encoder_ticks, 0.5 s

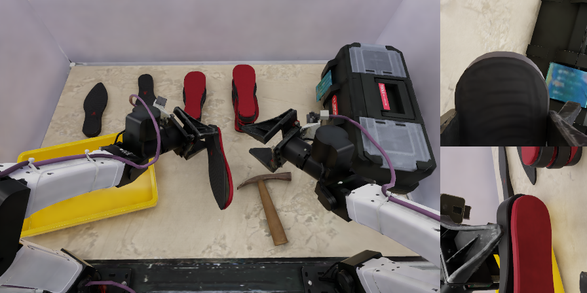R joints 21 74 26 32 -19 77, 312 -89 170, 72 63 -28, -13 -28 -95, 90. L joints -29 94 43 23 17 -74, 345 23 128, 60 -66 -45, 21 -41 89, 51. Camera 0 -7 694, 49 -1 -87, -1 -100 0
2291,2889,2341,2408,1829,2925,90,1722,3114,2540,2312,2236,1207,51

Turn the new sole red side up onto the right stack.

2410,2981,2309,2603,2005,3138,90,1719,3201,2458,2699,2292,958,12
